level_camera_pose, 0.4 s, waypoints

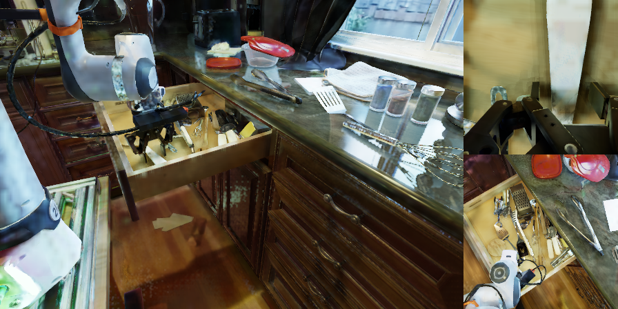R -240 435 649, -1 100 1, -78 0 -63, 52. Camera 293, 0 55 83, 100 0 0
R440609412499600501422500437052

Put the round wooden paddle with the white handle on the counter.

R440609412500600500422500437048
